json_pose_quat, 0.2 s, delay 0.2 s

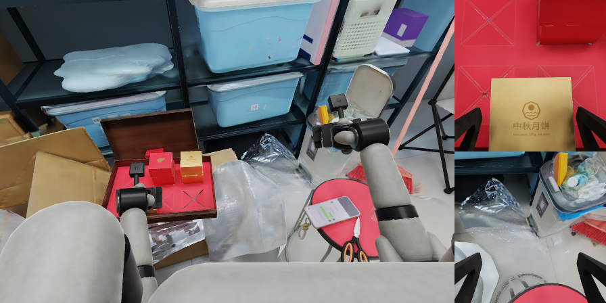R 603 -269 246, 76 -11 -64, 2 -98 19, 89. L 478 342 72, 57 16 -81, 14 -99 -9, 88. Base. Camera 64 58 720, 70 0 -72, 0 -100 -1
{"right": {"position": [0.603, -0.269, 0.246], "rotation": [0.084, 0.905, 0.049, 0.414], "gripper": 0.089}, "left": {"position": [0.478, 0.342, 0.072], "rotation": [0.066, -0.950, -0.051, -0.301], "gripper": 0.088}, "base": [0.000, 0.000, 0.000]}

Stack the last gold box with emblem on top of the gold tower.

{"left": {"position": [0.476, 0.342, 0.055], "rotation": [0.062, -0.951, -0.050, -0.298], "gripper": 0.090}}
